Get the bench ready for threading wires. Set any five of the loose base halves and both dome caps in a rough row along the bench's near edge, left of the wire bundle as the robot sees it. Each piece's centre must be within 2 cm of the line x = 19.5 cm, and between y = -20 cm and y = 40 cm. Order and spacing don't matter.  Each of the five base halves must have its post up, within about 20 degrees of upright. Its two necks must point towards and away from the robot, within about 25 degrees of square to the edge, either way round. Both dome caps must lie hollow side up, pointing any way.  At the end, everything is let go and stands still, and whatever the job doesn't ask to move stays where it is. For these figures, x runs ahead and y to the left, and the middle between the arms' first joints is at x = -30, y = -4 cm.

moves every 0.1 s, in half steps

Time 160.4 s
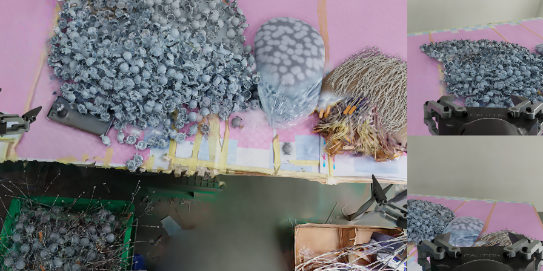C569 R593729322480527594598500520102e600736166 L405733362535561571590497457101e369688219

R481522508500502500460
R463544517500504500460
R447554518500502502460e504496498
R463532513502502502463e518484497
R463540511500502500475
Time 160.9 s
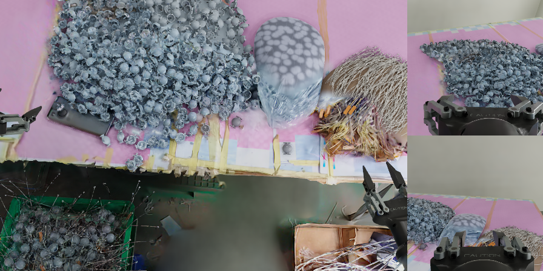C569 R587737325483527595598500517050e600735166 L405733362535561571590497457101e369688219

R457548515500504500486
R449556518
R467536513e505506512
R469538513500502500500e503508514
R461546517500504500500
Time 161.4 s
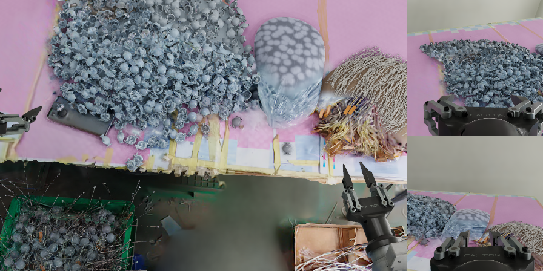C569 R577749329487527595599499514036e599738169 L405733362535561571590497457101e369688219

R449556520500504502500
R467536515
R465538513500502502500
R463546519500506500500
R451558520
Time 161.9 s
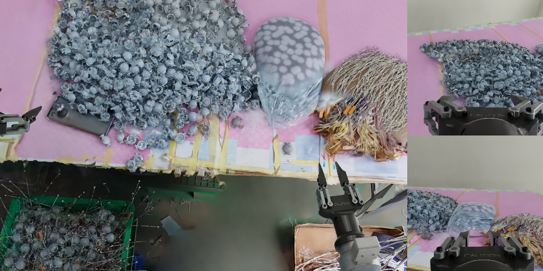C569 R569759333490526596599499511036e594744172 L405733362535561571590497457101e369688219

R467536513
R469538513500504500500
R461544519
R447558520500504502500
R469538515
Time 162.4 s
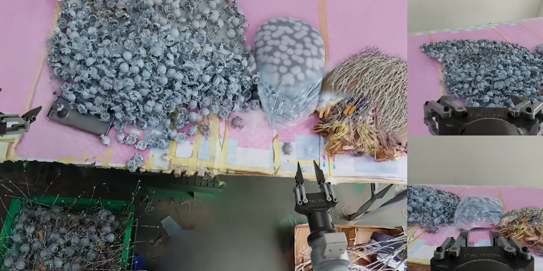C569 R558771337493526596600499507036e587751178 L405733362535561571590497457101e369688219

R473540516
R478538524500502500500
R476544524
R482532520500502500500e500512526
R491526519e510508525
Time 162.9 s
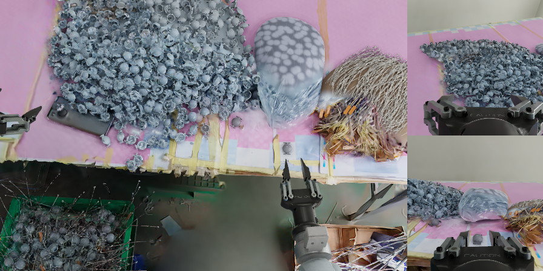C569 R553780342495526596600499505036e583755183 L405733362535561571590497457101e369688219

R493520517
R497518516
R497514514
R497512512
R497510510e515502517
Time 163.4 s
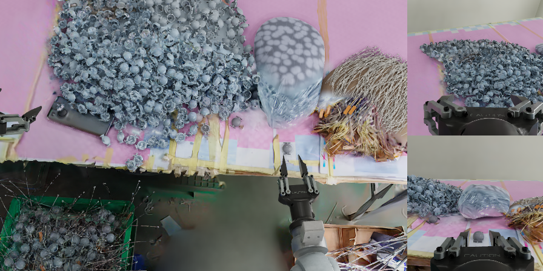C569 R553784345495526596600499505036e584756187 L405733362535561571590497457101e369688219

R497512510e518500519
R497512512
R499508508
hold
hold
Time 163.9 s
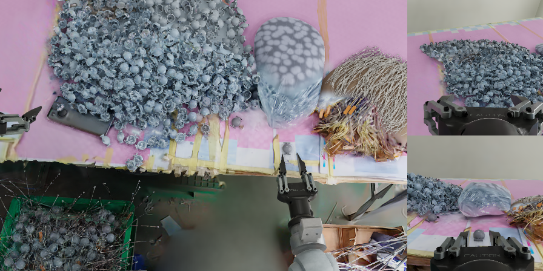C569 R553785347495526596600499506036e585757189 L405733362535561571590497457101e369688219

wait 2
R498502504
R499506510
R499506510
R499508510
R497508512
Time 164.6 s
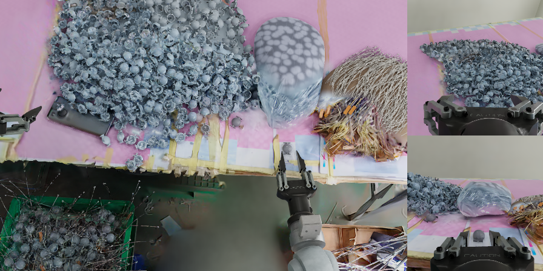C569 R553787349495526596600499505036e585757191 L405733362535561571590497457101e369688219

R497508512e511502517
R499506512e513500517
R501508512
R501506510
R499508510
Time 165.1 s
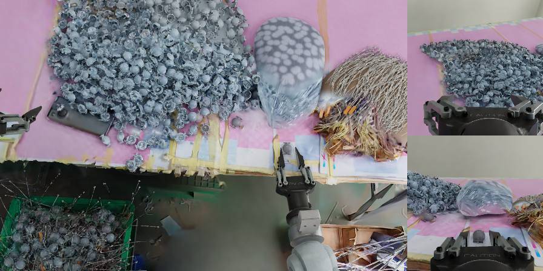C569 R553788352495526596600499506036e586758195 L405733362535561571590497457101e369688219

R499508512
R499508510
R498506506
R498508502e511498507
R498508500e513498507
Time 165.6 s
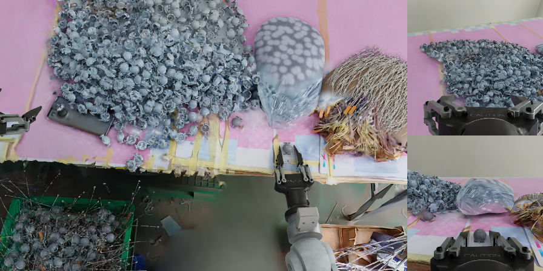C569 R552790354495526596600499506036e586758197 L405733362535561571590497457101e369688219

R502508500
R500508500
R502508500
R500510498
R500512498
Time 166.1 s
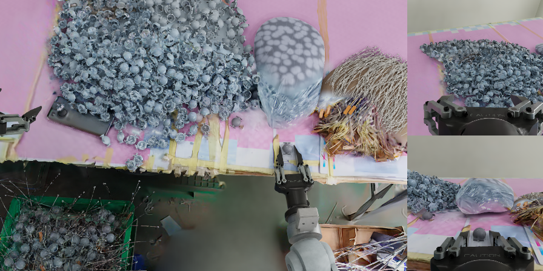C569 R552791354495525597600499505036e587758197 L405733362535561571590497457101e369688219

R500516498
R500500500500500500500
R500500500
hold
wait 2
R500502498500500500475
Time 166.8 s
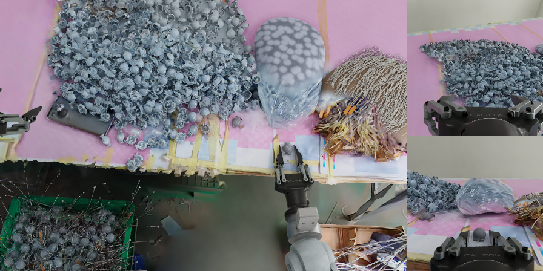C569 R552791354495524597600499505033e587758197 L405733362535561571590497457101e369688219

R500502500500500500475
R500502500500500500482
R500502500500500500489
R500502500500500500489
R500502500500500500489
R501488484502500500490
R499474468504500500490
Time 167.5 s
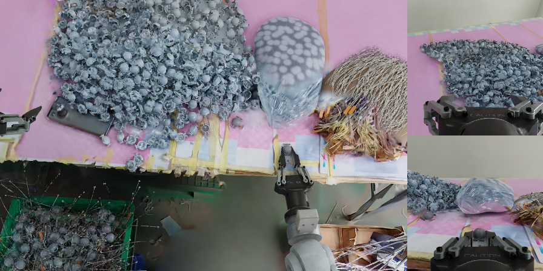C569 R552791353495524597600500506023e587758197 L405733362535561571590497457101e369688219

R497468464518498501490
R493466468532496501490
R492488471532496501490
R490500477526496502490
R493500485520498500490
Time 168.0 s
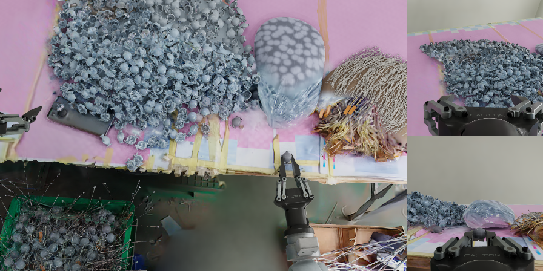C569 R550784346492499600600500508023e587756190 L405733362535561571590497457101e369688219

R497502492510498499490
R495498492512498501490
R495490490518498501490
R493496489520498500490
R493496491518498501490
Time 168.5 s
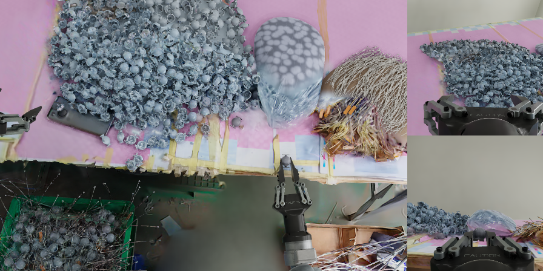C569 R549783343490485598600499510023e585757191 L405733362535561571590497457101e369688219

R496500496508498499490
hold
R500494502
R500494502
R500494502
R500496500
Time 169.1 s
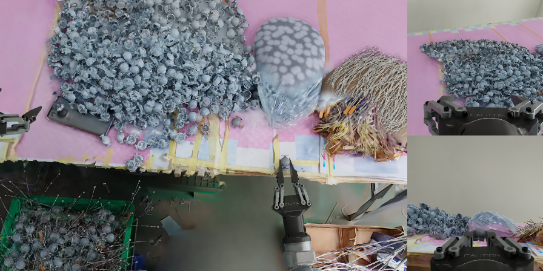C569 R549783343490483598599499510023e585758192 L405733362535561571590497457101e369688219

hold
hold
R500498500505508457490
R500498500509516413490
R504500500512520401490
R504500500512520399490
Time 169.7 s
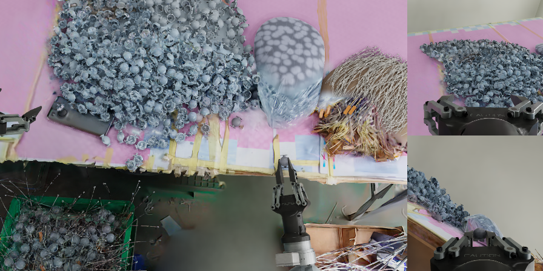C569 R549782343489483598586449501023e584758191 L405733362535561571590497457101e369688219

R504502500512520399490
R502498498512518399490
R500498500512518399490
R500498500512518399490
R498498500512518399490
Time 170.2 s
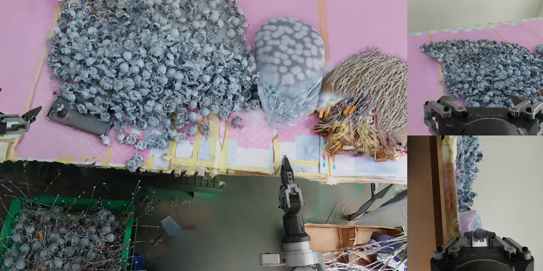C569 R550782343490482598507402483023e588757193 L405733362535561571590497457101e369688219

R500500500510518399490
R498498500510518399490
R496496500512516399490e511498509
R496498500512516399490e488504495
R506502500512522397490
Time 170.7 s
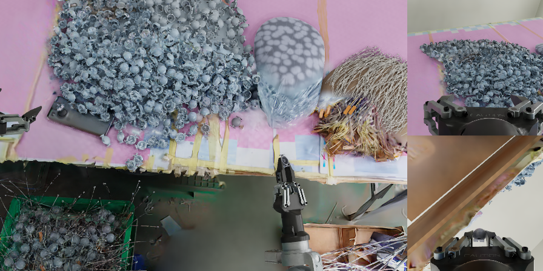C569 R548781343488482598419445480023e595755198 L405733362535561571590497457101e369688219

R508504497511522391490
R506502500513524385490e588468577
R508510499510516423490e593468585
R504504498510506455490e568474569
R498516498503500488490
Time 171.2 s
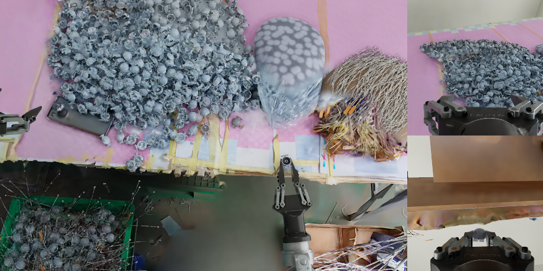C569 R550782343490482598401501490023e604752207 L405733362535561571590497457101e369688219

R494520498
R498518500
R500514500
R500512500
R500508500500500498514
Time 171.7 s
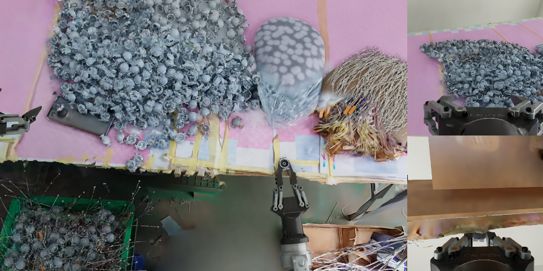C569 R549786343490482598401501490023e603752209 L405733362535561571590497457101e369688219

R498504500500500498514
R500504500498500500511
hold
hold
hold
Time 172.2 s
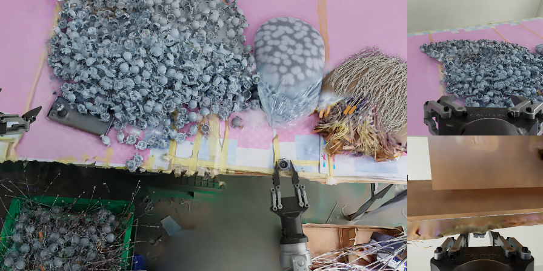C569 R549786343490482598401501490035e605752210 L405733362535561571590497457101e369688219

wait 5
R500486500
R500470500
R475466518494492498513
R455474540484484495513
R457474540488486497510
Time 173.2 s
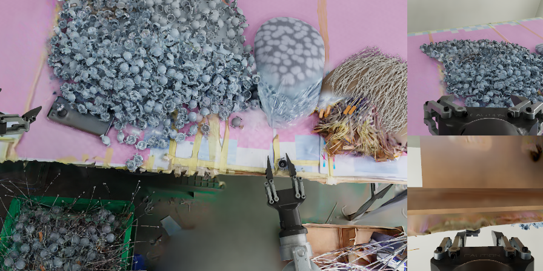C569 R544783347483492598401503483046e609749213 L405733362535561571590497457101e369688219

R455476538488486497500
R445494543482482495500e520484553
R451484544486484497500e521482557
R451482544486484495500
R449490538484484495500
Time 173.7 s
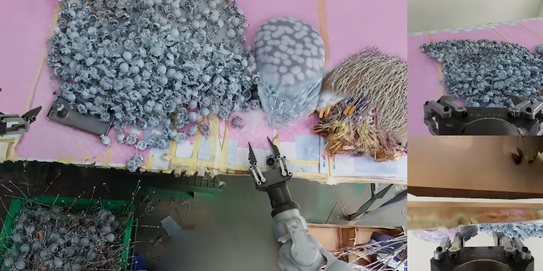C569 R532784357470510595405503470048e612746224 L405733362535561571590497457101e369688219

R459484537490486497500
R468486529492490499500
R474496522492492499500
R477500518494492498500
R481502516494494498500
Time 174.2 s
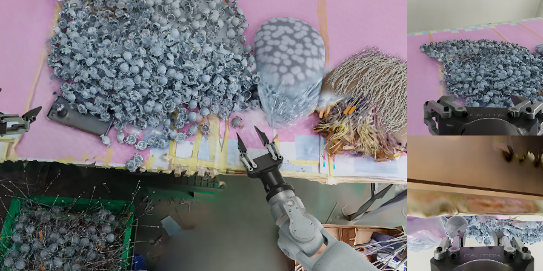C569 R526783363463518591408502462048e612745231 L405733362535561571590497457101e369688219

R487504513496496498500
R487502513496496500500
R489504511496496500500
R489502513498496498500
R489502511496496498500
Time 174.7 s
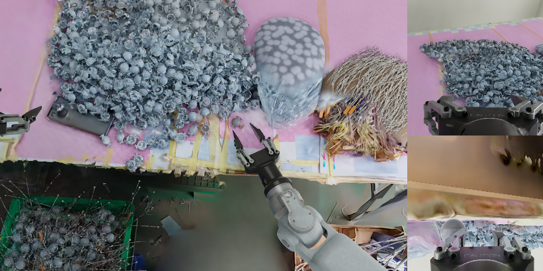C569 R523785365460523589409502458048e611745234 L405733362535561571590497457101e369688219

R493500507
R496494504
R496496502
R496496502
R496496502
R498496502
R498496502
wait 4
R498502504
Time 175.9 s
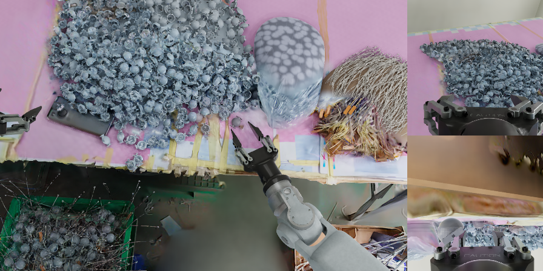C569 R522786367459525588410501457048e611745235 L405733362535561571590497457101e369688219

R495504508
R495506510
R495508510
R495508510
R495508508
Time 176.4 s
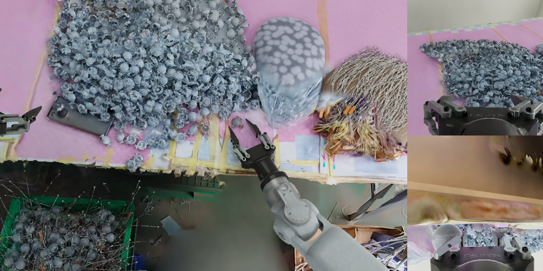C569 R521787369459524588410501457048e609746237 L405733362535561571590497457101e369688219

R495508508
R497508510
R497506510
R497506510
R495508510
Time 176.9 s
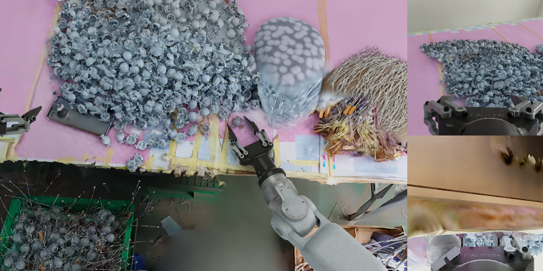C569 R520789372459524588410501457048e607747239 L405733362535561571590497457101e369688219

R495508508
R496508504
R498508500
R500510500
R500510500
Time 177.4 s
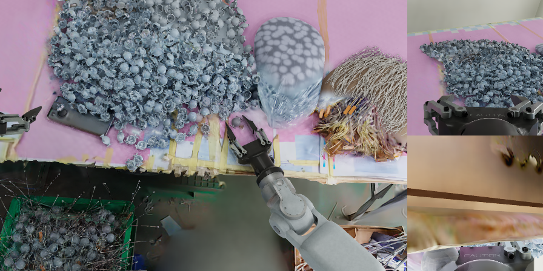C569 R519790373459524588410501457048e605748240 L405733362535561571590497457101e369688219

R500510498
R500512498
R502516496
R502518496
R500500500500500500500
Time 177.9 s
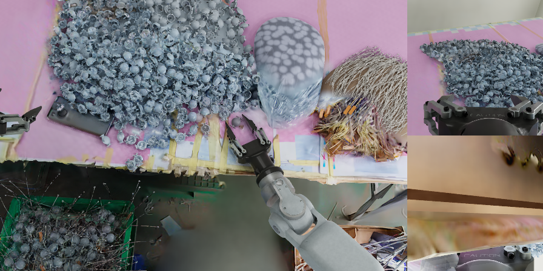C569 R519790373459523588410501457048e605748240 L405733362535561571590497457101e369688219

hold
hold
hold
R500504498500500500462
R500502500500500500462
R502502500500500500472
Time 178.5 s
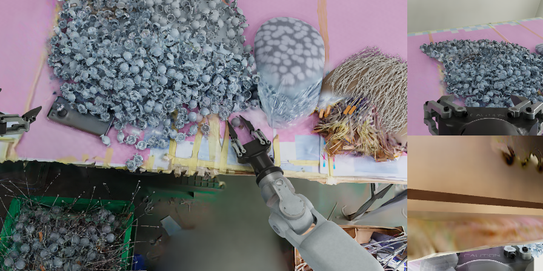C569 R519790373459523588410501457035e605748240 L405733362535561571590497457101e369688219

R500502500500500500477
R500502500500500500477
R500502500500500500477
R505488490
R510472479
R515462465506502504490
R517456457512506505490
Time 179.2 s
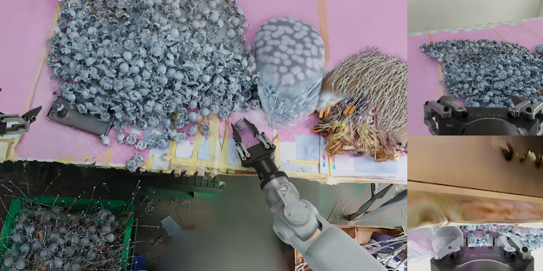C569 R522785368460520589409501459035e608747236 L405733362535561571590497457101e369688219

R519470440521510506490
R519472432527512510490
R512494453515506507490
R511496459513506507490
R517480463519508509490
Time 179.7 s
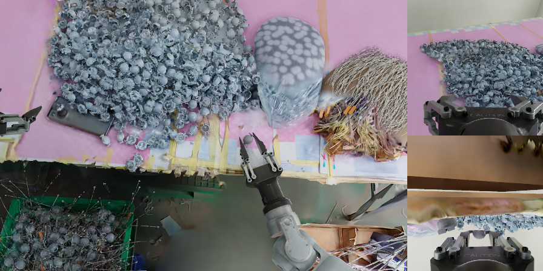C569 R526780356466501594406502466035e610748226 L405733362535561571590497457101e369688219

R514494455517508507490e502500478
R508496475508504503490e506496496
R506496479508502501490
R511490481510504503490
R508496479508506503490
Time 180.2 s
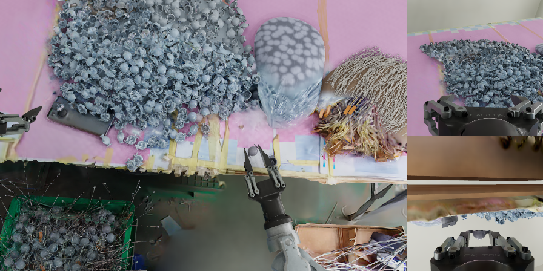C569 R529778349471491595404502471035e610748222 L405733362535561571590497457101e369688219

R507496483506504504490
R505494486506502504490e502498500
R507496485506504502490e502498502
R505494488506502502490
R505494488506502504490
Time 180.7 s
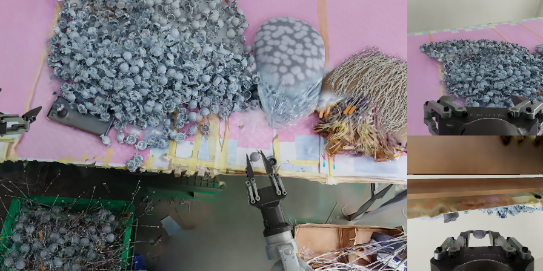C569 R530777345473485595404501473035e610748221 L405733362535561571590497457101e369688219

R503496492
R502500496
R500496500
R500496500
R500496500
R500496500
hold
R500498500489494541490
R500498500479486584490
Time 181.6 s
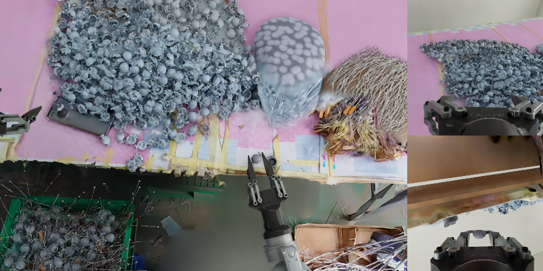C569 R531778345475485595405488473035e610749220 L405733362535561571590497457101e369688219

R498494500476482598490
R510496499472486605490e450528428
R512494499472486607490e457520445
R506492500473484609490
R506492500473484609490
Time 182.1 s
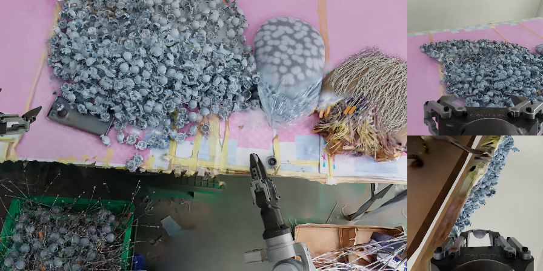C569 R530778345474485595466409476035e598755205 L405733362535561571590497457101e369688219

R506492500474484604490e459514463
R504494500476484600490e459514467
R506498500474486600490
R506500502474484598490
R502498500476484598490
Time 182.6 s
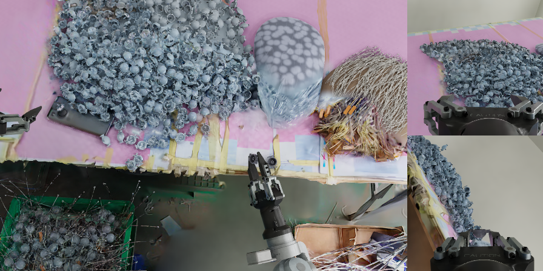C569 R530778345474483595557418501035e590757199 L405733362535561571590497457101e369688219

R504500502474484596490
R502500500474484598490
R504498500476484596490
R502500500476484596490
R504512500486490553490
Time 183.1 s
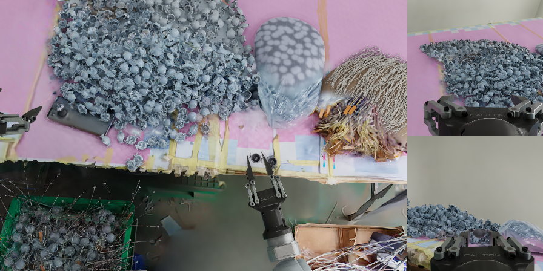C569 R530778345475484595597489524035e587758197 L405733362535561571590497457101e369688219

R502520500497498512490
R502528502
R500524502
R500518502
R500514502
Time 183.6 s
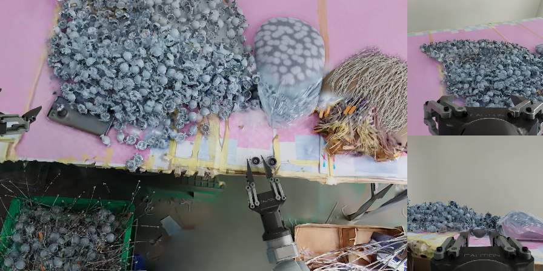C569 R531784344475484595597494524035e585759198 L405733362535561571590497457101e369688219

R500512502
R500514502
R498512502
R498510500
R498508500
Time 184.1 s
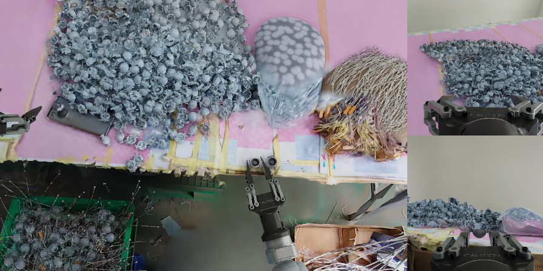C569 R531787344475484595597494524035e585760199 L405733362535561571590497457101e369688219

R500504502500500500514
R500502502500500500514e509500507
R500502500500500500511
hold
R504502502
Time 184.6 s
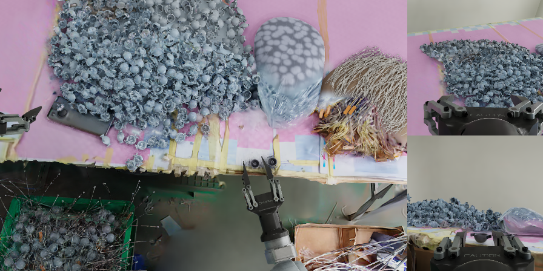C569 R530787344475483595597494525047e585760200 L405733362535561571590497457101e369688219

R504502502
R504502502
hold
hold
hold
hold
